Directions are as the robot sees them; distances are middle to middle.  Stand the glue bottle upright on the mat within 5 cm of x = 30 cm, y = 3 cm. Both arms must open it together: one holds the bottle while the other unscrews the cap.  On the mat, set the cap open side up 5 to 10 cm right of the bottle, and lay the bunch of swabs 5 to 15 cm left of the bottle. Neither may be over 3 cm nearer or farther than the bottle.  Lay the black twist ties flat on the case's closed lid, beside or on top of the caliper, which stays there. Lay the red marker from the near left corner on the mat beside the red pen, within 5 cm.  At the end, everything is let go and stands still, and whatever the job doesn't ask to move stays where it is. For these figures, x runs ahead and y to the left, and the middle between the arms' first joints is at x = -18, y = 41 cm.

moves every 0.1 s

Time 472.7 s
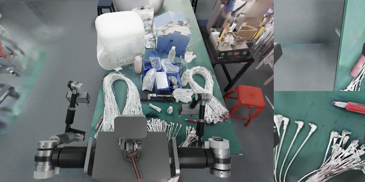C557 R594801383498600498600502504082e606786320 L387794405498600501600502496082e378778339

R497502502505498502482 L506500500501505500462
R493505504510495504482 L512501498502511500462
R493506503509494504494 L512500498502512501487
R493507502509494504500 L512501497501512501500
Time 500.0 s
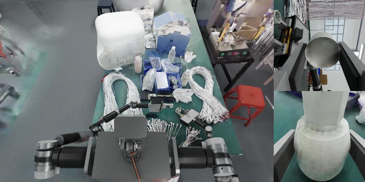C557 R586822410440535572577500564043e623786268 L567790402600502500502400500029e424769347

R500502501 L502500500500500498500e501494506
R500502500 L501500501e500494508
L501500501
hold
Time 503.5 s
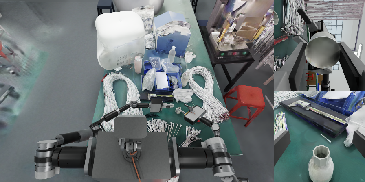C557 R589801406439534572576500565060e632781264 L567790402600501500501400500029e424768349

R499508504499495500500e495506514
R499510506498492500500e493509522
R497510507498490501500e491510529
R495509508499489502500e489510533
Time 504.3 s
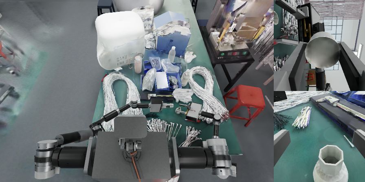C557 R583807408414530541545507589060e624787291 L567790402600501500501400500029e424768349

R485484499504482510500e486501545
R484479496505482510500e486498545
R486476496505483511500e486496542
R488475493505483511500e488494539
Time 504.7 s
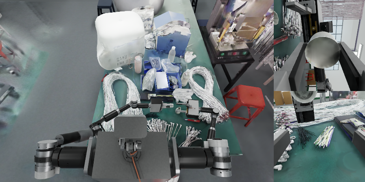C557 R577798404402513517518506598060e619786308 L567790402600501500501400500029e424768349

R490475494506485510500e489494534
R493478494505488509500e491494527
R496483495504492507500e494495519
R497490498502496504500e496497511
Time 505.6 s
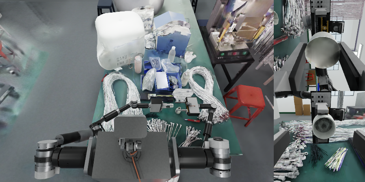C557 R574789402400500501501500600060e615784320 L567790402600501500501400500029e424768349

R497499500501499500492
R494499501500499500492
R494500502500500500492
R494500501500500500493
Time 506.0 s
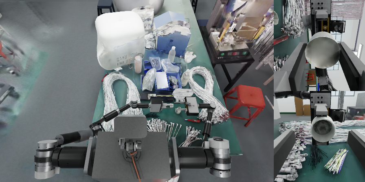C557 R572789402400500500500500600050e614784320 L567790402600501500501400500029e424768349

R494500501
R495500501
R497500500
R497500500
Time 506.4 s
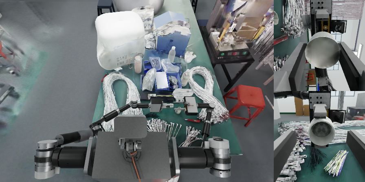C557 R571789403400500500500500600048e613784320 L567790402600501500501400500029e424768349

R496500500
R496500500
R497500500
R497500500
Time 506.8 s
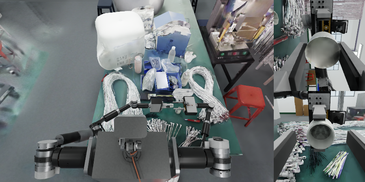C557 R569789403400500500500500600048e613784320 L567790402600501500501400500029e424768349

R497500500
R498500500
R498500500
R497500500
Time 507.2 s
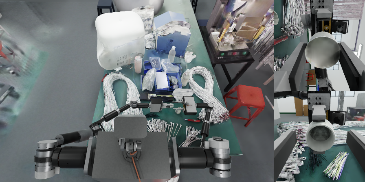C557 R568789403400500500500500600048e612785320 L567790402600501500501400500029e424768349

R497500500
R497500500
R498501500
R498500500
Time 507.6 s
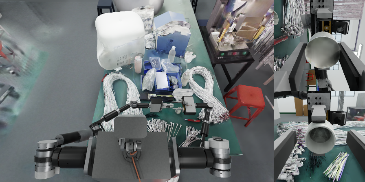C557 R567789403400500500500500600048e611785320 L567790402600501500501400500029e424768349

R497500500
R498500500
hold
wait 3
R500501499500500500495
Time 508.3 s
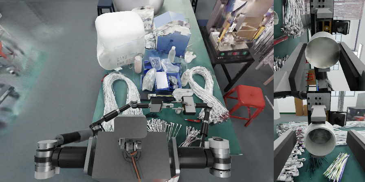C557 R567789403400500500500500600047e611785320 L567790402600501500501400500029e424768349

R500500499500500500495
R500500500500500500492
R500500500500500500492
R500500500500500500492
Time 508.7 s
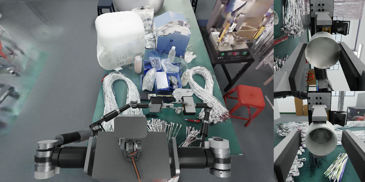C557 R567789403400500500500500600037e611785320 L567790402600501500501400500029e424768349

R500500500500500500492
R500500500500500500492
R500500500500500500492
R500500500500500500492
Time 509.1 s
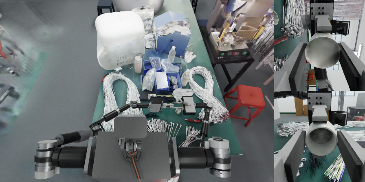C557 R567789403400500500500500600029e611785320 L567790402600501500501400500029e424768349

R500500500500500500492
R500500500500500500495
R500500500500500500506
hold
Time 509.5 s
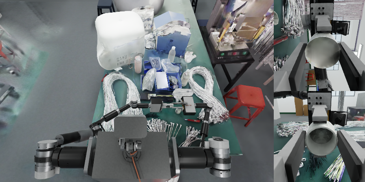C557 R567789403400500500500500600028e611785320 L567790402600501500501400500029e424768349

hold
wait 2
L500500500500500499514
L500500499500500499514
L500500500500500500505
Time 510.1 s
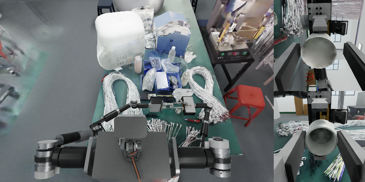C557 R567790403400501500500500600028e611785320 L567789402600500500500400500043e424768348

hold
hold
hold
R505500500 L494500500
R511500500 L488500500500501501500
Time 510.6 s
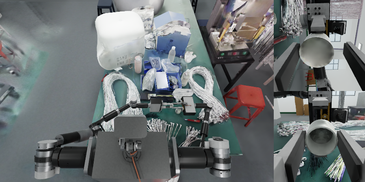C557 R567789402400500500500500600028e612785320 L566789402600500500500400500043e422768349

R513500501500500499500 L486501500
R512501501500501494500 L486501500500500503500
R512503501501501489500 L486501500500501505500
R512502501501500488500 L485502499501502506500e476494515
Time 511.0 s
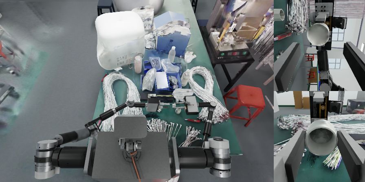C557 R572790403401510501501500600028e616784320 L560789402600505499505400501043e414769352

R511502501500500489500 L486501500501501506500
R512503502500500489500 L486501500502502506500
R512504502500500488500 L486502500502502506500
R512503502500500488500 L486501501501501506500e484497505
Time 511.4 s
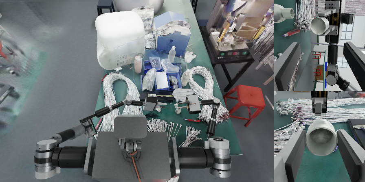C557 R577791403404527500500500600028e621782320 L554790402599514497514401499043e405765358

R512504502500500488500 L485501500501502506500e485499503
R511504502500500489500 L486500500501501505500
R511504502500500489500 L485501501501501506500
R512504503500500488500 L485501500501502506500e488498503
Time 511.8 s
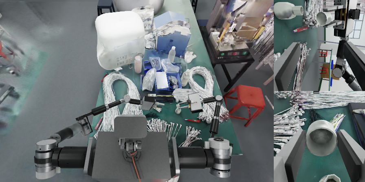C557 R582793404410543500500501600028e626780321 L548790402597523495523403497043e399763361

R511504503500500489500 L486501501501501505500e492503497
R511505503501500489500 L487500501501501505500
R511505502501500488500 L486501500501502506500
R511505502500500488500 L486500501501501506500e493501499
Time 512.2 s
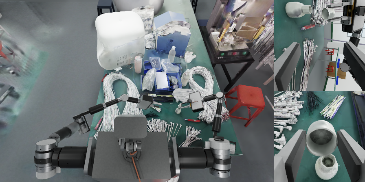C557 R586796405419559500501500600028e630777322 L542790402595531493531405496043e394761362

R510504503500500489500 L486500501501501506500e496508493
R511505503500500488500 L486500500500501505500
R511505503500500489500 L487499500500501505500
R511504503500500489500 L486501501501501506500
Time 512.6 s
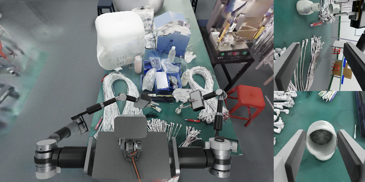C557 R591798406430572500501500600028e633775324 L536790402592539492538408495043e391762361

R511505503500500488500 L485501501501502506500e500508493
R510505503500500489500 L486500501501502505500e504514487
R510505503500500489500 L488499500500501504500
R510505503500500488500 L487501500501501506500
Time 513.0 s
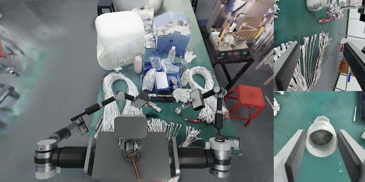C557 R595801408444583500501500600028e635773326 L531790402588546490546411493043e391763360

R510505503500499489500 L486500501501501506500e501505495
R510506503500499489500 L486500500501501505500e504509492
R510507503501500488500 L488499501500501505500
R509506503501500489500 L487500501500501505500
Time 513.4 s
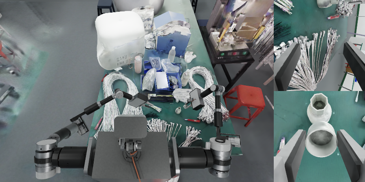C557 R600804409459591500500500600028e637771328 L525790402583554488553416491043e390764360

R508507502500500489500 L486500502501501505500e501502498
R508508502500500489500 L486501500501502506500e504504496
R508508502500500489500 L488499500500501505500
R507509501500500488500 L487499501501501505500
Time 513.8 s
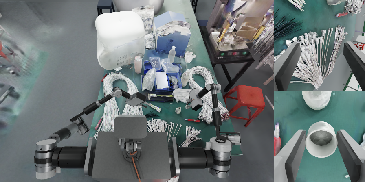C557 R603807410476597500501500600028e637770330 L519791402578561487560421489043e390763360

R505510501500500488500 L485500501501501506500
R503510501500500489500 L486500501501501506500e502501499
R502510501500500490500 L487500501501501506500e505503498
R501511500500500490500 L488499500500501505500
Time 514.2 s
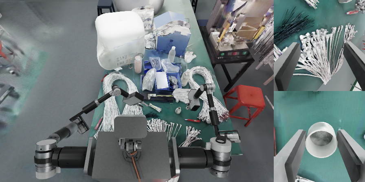C557 R606812410493600500502500600028e636770331 L513791402572568486567427487043e389762360

R501511500500499490500 L486500501500502505500
R500511500500499494500 L487500501501501505500
R500510500 L488500501501501505500e502501499
R500510499 L489499500500501504500e504502498
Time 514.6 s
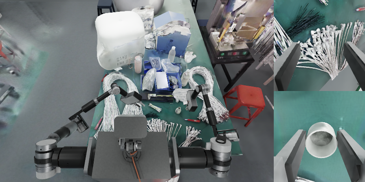C557 R606816410500600501501499600028e635770332 L507791402566574486572432485043e388761362

R500509499 L492499501500501503500
R500508499 L492500501501501503500
R501507500 L493499501501501503500
R501506500 L492500500500501503500
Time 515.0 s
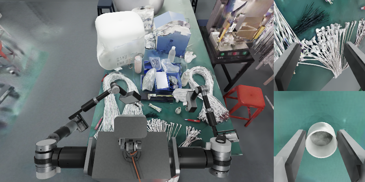C557 R606819410500600500501500600028e635771330 L504791402563576485575435483043e388760363

R500506500 L493500500500500503500e504503498
R500506500 L494500500e505504497
R500505500 L496500500500500502500
R500503499 L496500500
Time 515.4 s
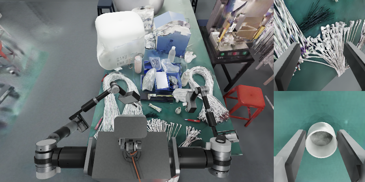C557 R606821410500600500501500600028e635772330 L501791402560579485577438483043e389760362

R500503499 L497500500500501501500
R500504500 L496500501500501502500
R500504500 L496500501
R500503500 L497500500e504504497
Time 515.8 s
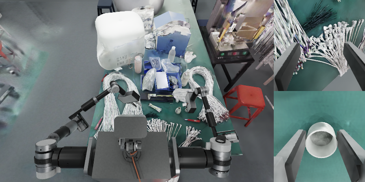C557 R606823410500600500501500600028e634772329 L500791402558580485578440482043e388760363

R500503500 L496500500500500501500e504505496
R500503500 L498500500
R500502500 L498500501501500501500
R500502500 L497500500
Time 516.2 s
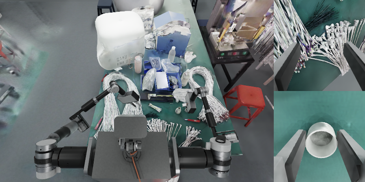C557 R606824410500600500501500600028e634772329 L499791402557581485579441482043e389760362

R500502500 L497500500500501501500
R500502500 L497501500
R501503500 L498500501500500502500
R501503500 L498500500
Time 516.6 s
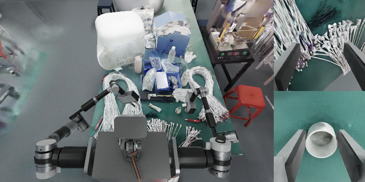C557 R606825410500600500501500600028e634772329 L497791402555582485580443482043e389760363

R500502499 L498499500
R500502500 L497500500
R500502500 L497500501500500501500e504502498
L498500501e505502498
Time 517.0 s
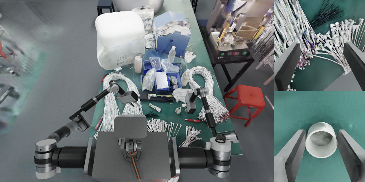C557 R606825410500600500501500600028e634773329 L496791402554583485581444482043e389760363

hold
hold
hold
hold
R500501500500500500522
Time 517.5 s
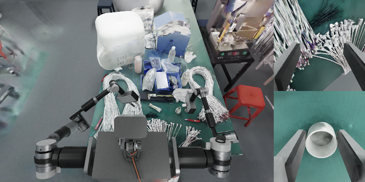C557 R606825410500600500501500600036e634773329 L496791402554583485581444482043e390760362

R500501500500500500522
R500501499500500500506
hold
hold
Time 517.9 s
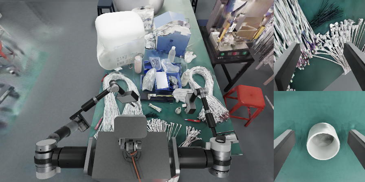C557 R606826410500600500501500600050e634773329 L496791402554583485581444482043e390760362

hold
R500494500
R500488500
R500488500
R500487501
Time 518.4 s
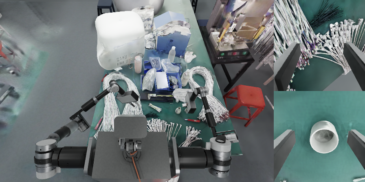C557 R606822410501600500501500600050e634772330 L496791402554583485581444482043e390760362

R500486501
R500488501
R500488501
R500486500
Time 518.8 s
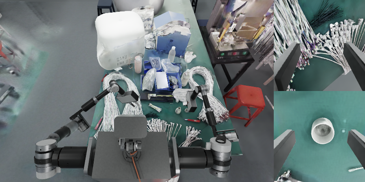C557 R606817410501600500500500600050e634771331 L496791402554583485581444482043e390760362

R500487500
R501488501
R500487501
R500487501
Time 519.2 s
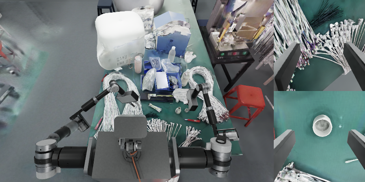C557 R606811410501600500501500600050e635769333 L496791402554583485581444482043e390760362

R500487501
R500486500
R500488500
R500488501
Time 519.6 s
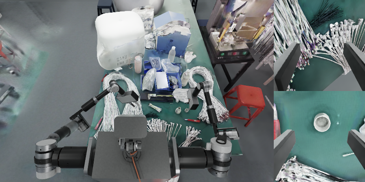C557 R606806410501600500501500600050e635768335 L496791402554583485581444482043e390760362

R500487501
R500488501
R500493501
hold
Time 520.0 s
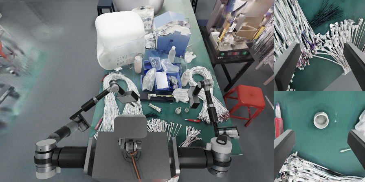C557 R606802410501600500501500600050e635767337 L496791402554583485581444482043e390760362

hold
hold
R497501502500501500500e497502501
R489503508501504501500e487505504
R478505515503506501500e474510507
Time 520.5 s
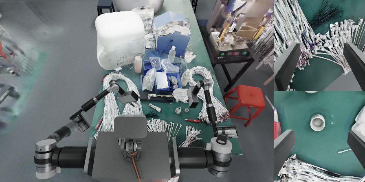C557 R603802413500600502505498600050e631768338 L496791402554583485581444482043e390760362

R466508520504508501500e459514510
R457510522504511502500e448515511
R448511522503513502500e439514510
R441512518502514503500e431512508
